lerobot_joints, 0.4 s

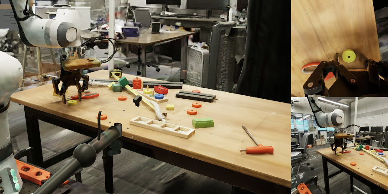R joints 4 2 15 -144 1 146 -51, 442 153 15, 0 0 -100, -93 36 0, 56. Camera -446 -809 437, 78 54 -30, 57 -82 0
{"j1.pos": 3.8, "j2.pos": 2.4, "j3.pos": 15.0, "j4.pos": -143.6, "j5.pos": 1.0, "j6.pos": 145.9, "j7.pos": -50.8, "grip.pos": 68}

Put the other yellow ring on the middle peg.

{"j1.pos": 3.8, "j2.pos": 2.4, "j3.pos": 15.0, "j4.pos": -143.6, "j5.pos": 1.0, "j6.pos": 145.9, "j7.pos": -50.8, "grip.pos": 14}
